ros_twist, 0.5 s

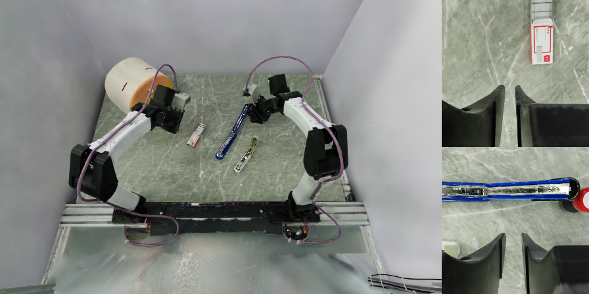R 383 -157 116, 33 59 -74, 88 -48 1, 19. L 326 166 127, 48 -24 -84, -47 -88 -1, 11. Camera -185 -7 936, 46 -1 -89, -1 -100 1

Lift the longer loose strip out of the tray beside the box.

right_twist: {linear: {x: -0.008, y: -0.057, z: -0.028}, angular: {x: 0.00, y: 0.00, z: 0.01}}
right_gripper: {position: 0.019}
left_twist: {linear: {x: 0.054, y: -0.116, z: -0.069}, angular: {x: -0.01, y: 0.03, z: -0.02}}
left_gripper: {position: 0.011}
